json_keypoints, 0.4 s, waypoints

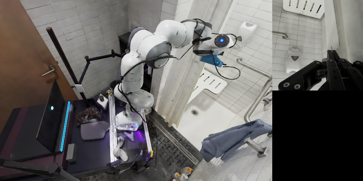R -631 -266 408, -48 -57 -67, 77 -64 0, 4. Camera 53 470 986, -9 -62 -78, -99 15 0
{"arm": {"points": [-573.9, -197.9, 488.3, -640.3, -258.7, 408.0, -621.7, -274.0, 407.9]}}

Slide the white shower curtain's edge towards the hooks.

{"arm": {"points": [-654.2, -50.7, 487.4, -721.9, -109.9, 407.3, -707.2, -123.4, 407.3]}}
